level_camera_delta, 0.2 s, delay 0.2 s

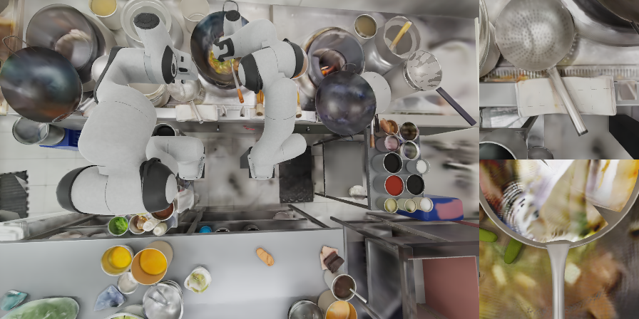R 21 934 726, 0 100 5, 98 -1 22, 31. L -231 699 414, -1 100 -2, 100 1 0, 34. Camera 1053, 8 99 7, 100 -8 0

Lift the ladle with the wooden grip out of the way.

R500528503500500501501 L500500500500500500501
